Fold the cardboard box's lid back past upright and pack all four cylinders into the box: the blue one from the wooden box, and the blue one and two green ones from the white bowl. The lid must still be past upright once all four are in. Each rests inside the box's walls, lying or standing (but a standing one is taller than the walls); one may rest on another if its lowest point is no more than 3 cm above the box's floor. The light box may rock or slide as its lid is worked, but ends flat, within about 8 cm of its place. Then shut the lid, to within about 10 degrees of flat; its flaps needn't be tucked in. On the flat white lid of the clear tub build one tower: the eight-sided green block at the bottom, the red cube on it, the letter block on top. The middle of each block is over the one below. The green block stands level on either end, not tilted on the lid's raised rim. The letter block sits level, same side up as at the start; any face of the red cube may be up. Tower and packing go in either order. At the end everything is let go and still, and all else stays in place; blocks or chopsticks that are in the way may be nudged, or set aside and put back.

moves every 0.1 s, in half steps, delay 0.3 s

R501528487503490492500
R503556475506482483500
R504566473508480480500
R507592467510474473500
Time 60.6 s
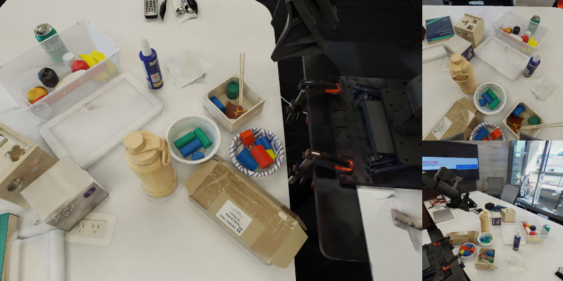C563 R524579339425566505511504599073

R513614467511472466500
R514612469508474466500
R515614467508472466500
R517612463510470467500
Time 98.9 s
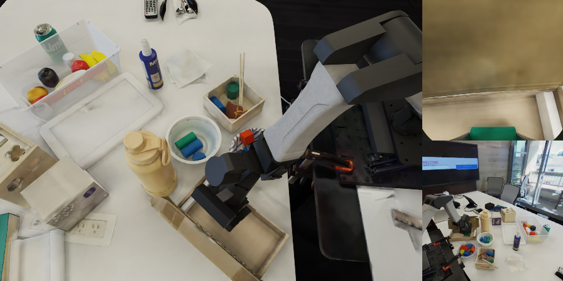C563 R502675286458577452430506571055

R479488485496498507490
R477488486496498507490
R480488486497498506490
R484488487
R487488490
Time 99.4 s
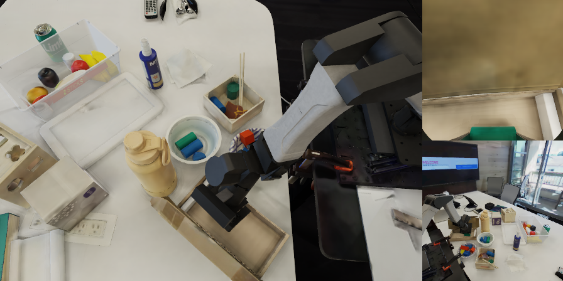C563 R501675286457577452429505571055

R490490493
R491490494
R494492497
R497492497
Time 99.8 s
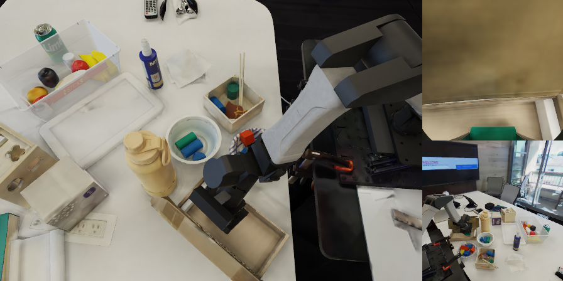C563 R500675285457576451429505570055

R497492497
R496492499
R496492499
R496494499
R496494499
R496494499
R497494500
R497494500
R497494500
R497494500
R497496500
R497496500
R497496500499500501515
R497496500499500501515
R497496500499500501512
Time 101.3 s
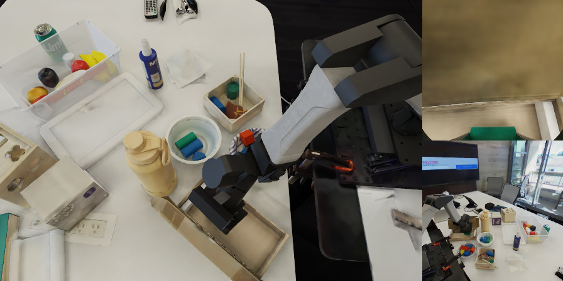C563 R500674284457575451429505570055

hold
hold
hold
hold
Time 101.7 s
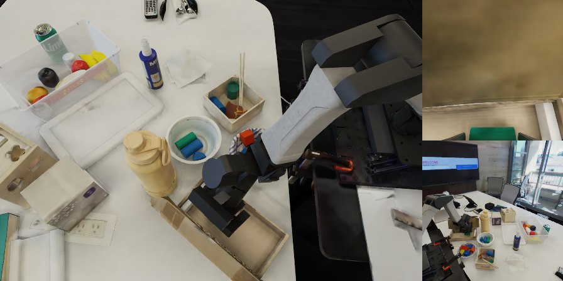C563 R499674284457575450429505570069

R489460497499500504500
R477422492497500511500
R484414496497500508500
R501430501500500500500
R524468510504500490500
R531490511506500486500
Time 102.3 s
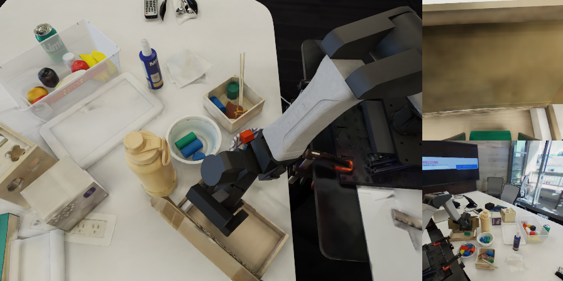C563 R498670284455574450428504570069

R528474531507508490500
R521448549510514493500
R519458575511516497500
R517490596513518499500
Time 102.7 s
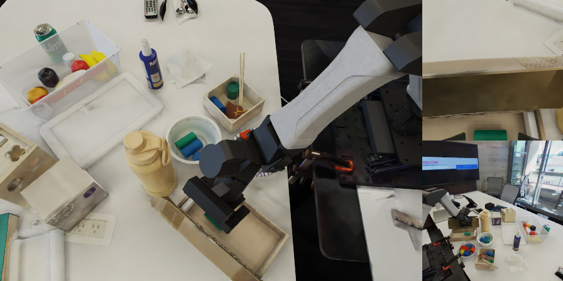C563 R497658283455573449428504570069

R530530606514518491500
R536550606516516487469
R529542602516512490469
R520532596514510494484
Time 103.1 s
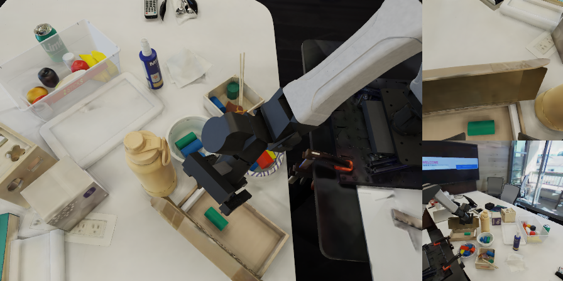C563 R497647290450573452432502574069

R514530596514510494505
R509530596516510493500
R506530590516508493500
R492530588516508493500
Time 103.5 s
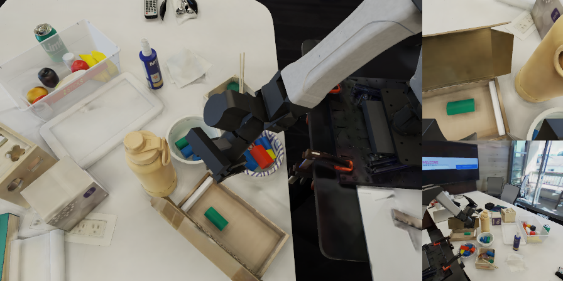C563 R498651307448576461440501580039

R478530585514508494500
R471532578514508494500
R487542558511506491500
R499548550511504489500
